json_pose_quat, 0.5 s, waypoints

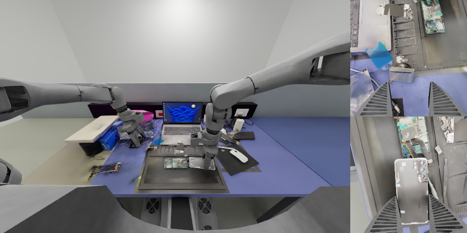R 118 -145 58, 3 -2 -100, 99 -12 4, 62. L 255 254 91, -5 -30 -95, -100 9 2, 80. Base. Camera -236 26 573, 86 0 -51, 0 -100 0
{"right": {"position": [0.118, -0.145, 0.058], "rotation": [0.020, 0.748, 0.663, 0.005], "gripper": 0.062}, "left": {"position": [0.255, 0.254, 0.091], "rotation": [0.118, 0.668, -0.729, 0.095], "gripper": 0.080}, "base": [0.000, 0.000, 0.000]}

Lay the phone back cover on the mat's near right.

{"right": {"position": [0.074, -0.143, 0.040], "rotation": [0.017, 0.727, 0.686, 0.000], "gripper": 0.059}, "left": {"position": [0.263, 0.260, 0.066], "rotation": [0.190, 0.627, -0.742, 0.141], "gripper": 0.082}}
